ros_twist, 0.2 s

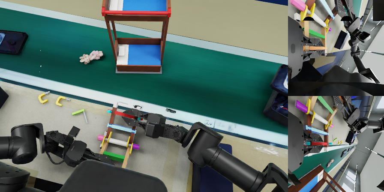R 353 92 77, 16 90 -41, 93 1 36, 14. L 129 89 85, -13 -95 -29, -89 -1 45, 14. Camera 126 -43 881, 38 10 -92, 25 -97 0

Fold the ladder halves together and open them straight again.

right_twist: {linear: {x: -0.017, y: -0.003, z: 0.087}, angular: {x: 0.00, y: -0.69, z: 0.00}}
right_gripper: {position: 0.000}
left_twist: {linear: {x: 0.062, y: -0.001, z: 0.098}, angular: {x: 0.00, y: 0.86, z: -0.01}}
left_gripper: {position: 0.000}
